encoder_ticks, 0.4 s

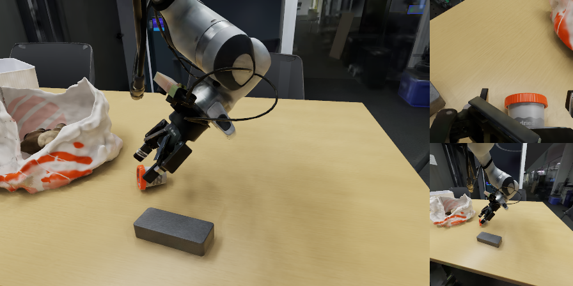R joints -15 40 18 -94 13 87 28, 475 105 45, -70 38 -61, 48 88 -1, 88. Camera 172 -317 352, 71 54 -45, 60 -80 -2
1874,2502,2257,984,2196,3033,2366,88

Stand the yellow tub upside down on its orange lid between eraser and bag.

1869,2638,2247,1147,2205,2928,2375,88
